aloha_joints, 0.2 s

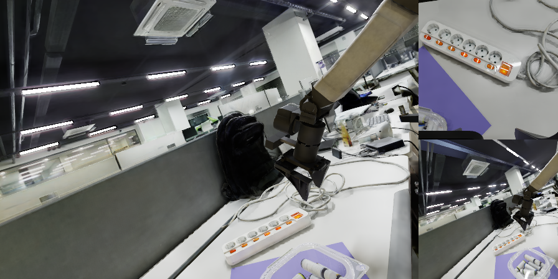R joints -10 94 65 -27 0 0, 375 -68 161, 55 -9 -83, -17 -99 0, 74. Camera 107 489 429, 72 -69 -5, -66 -65 -38
[-0.179, 1.640, 1.128, -0.468, -0.004, -0.009, 1.00]

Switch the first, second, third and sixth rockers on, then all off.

done
